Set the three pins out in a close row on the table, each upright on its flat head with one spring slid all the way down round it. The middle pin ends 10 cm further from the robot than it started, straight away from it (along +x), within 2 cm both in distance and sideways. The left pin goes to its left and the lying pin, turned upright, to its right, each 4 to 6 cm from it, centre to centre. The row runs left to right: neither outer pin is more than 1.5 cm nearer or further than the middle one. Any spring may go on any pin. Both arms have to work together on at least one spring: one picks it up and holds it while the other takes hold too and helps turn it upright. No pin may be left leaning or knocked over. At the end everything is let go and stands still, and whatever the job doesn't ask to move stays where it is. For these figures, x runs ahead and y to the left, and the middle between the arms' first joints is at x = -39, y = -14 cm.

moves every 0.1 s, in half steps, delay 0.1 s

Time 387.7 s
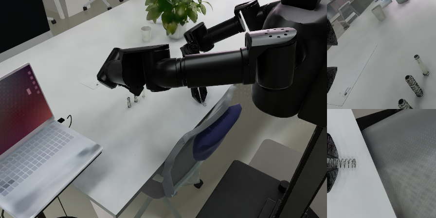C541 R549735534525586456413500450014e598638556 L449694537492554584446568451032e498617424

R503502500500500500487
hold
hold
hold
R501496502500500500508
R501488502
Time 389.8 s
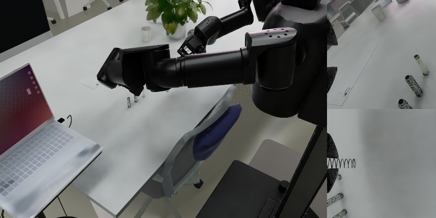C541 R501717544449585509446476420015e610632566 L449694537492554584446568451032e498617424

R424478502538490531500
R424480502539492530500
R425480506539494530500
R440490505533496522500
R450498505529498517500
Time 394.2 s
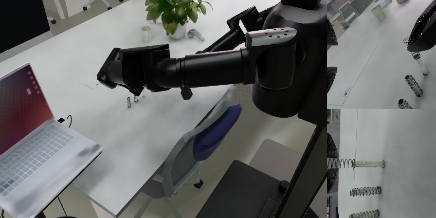C541 R476715546422550537457500409015e599643552 L449694537492554584446568451032e498617424

hold
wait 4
R500506500
R500510500
R502522499
R500532500
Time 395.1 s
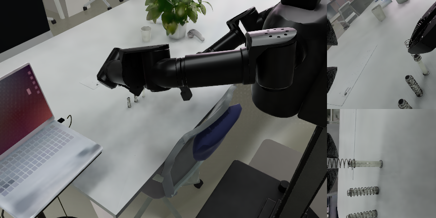C541 R476717546422550537458500409015e598644551 L449694537492554584446568451032e498617424

R502540499
R503542500
R503536500
R501530502
R501518502
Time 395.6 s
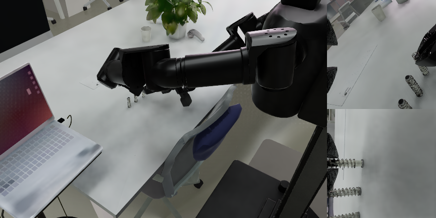C541 R476725546422550537458500409015e597648546 L449694537492554584446568451032e498617424

R501510502
R501506502501500502514
R500502500501500502509
R502504499500500500506
hold
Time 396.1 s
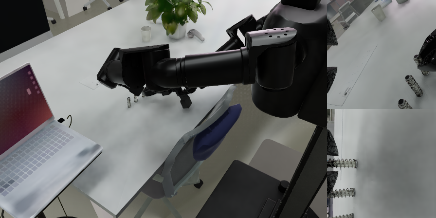C541 R476727546421549537458500409023e597649545 L449694537492554584446568451032e498617424

hold
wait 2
R503494497 L502496499500500500533
R507490497 L502492496500500500533
R516482495 L498476491501500502525
R523472494 L494464487501498502509
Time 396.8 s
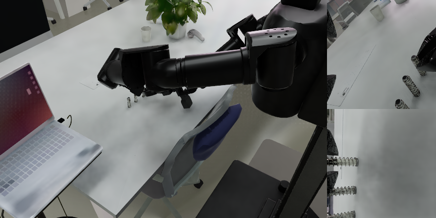C541 R478726545421550537457500409024e598648546 L450694537493554584446568451059e498616423

R530456486 L496454483
R534444485 L498450481
R535432482500500500540 L496446480
R537424483500500500540 L496446480
R530426483498498501533 L499452483
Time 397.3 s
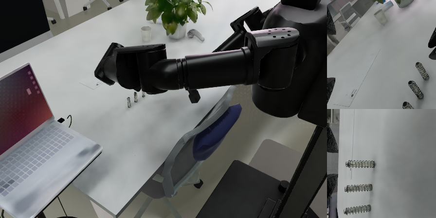C541 R486714542422550538457501410042e604644555 L450684532492554584446568451064e495611414

R524434488498498501514 L499458486
R516454495501500502505 L500470490
R509470498 L497478493
R504488499 L497488497
R501494502 L497492500
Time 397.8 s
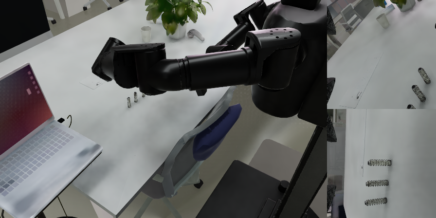C541 R491702539421550537458500409065e608639561 L450677529492554584446568451064e495607409

R501496504 L497494500
R501498504 L497494500
R501498504 L497494500
R500498503 L497496500
hold
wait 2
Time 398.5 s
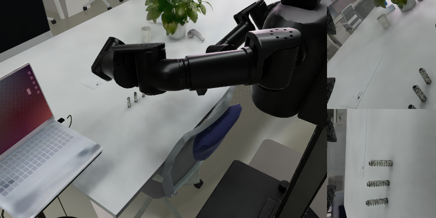C541 R491702539421549537458500409065e608639561 L450677529492554584446568451064e495607409

hold
hold
hold
hold
hold
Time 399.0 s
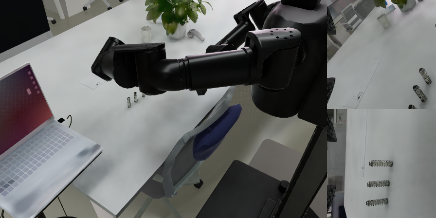C541 R491702539421549537457500410065e608639561 L450677529492554584446568451064e495607408

hold
hold
hold
hold
hold
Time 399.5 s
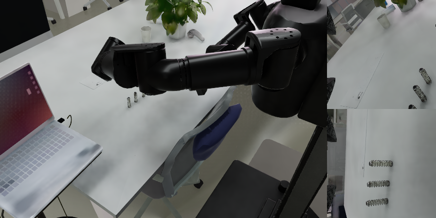C541 R491702539421549537457500410065e608639561 L450677529492554584446568451064e495607408

done
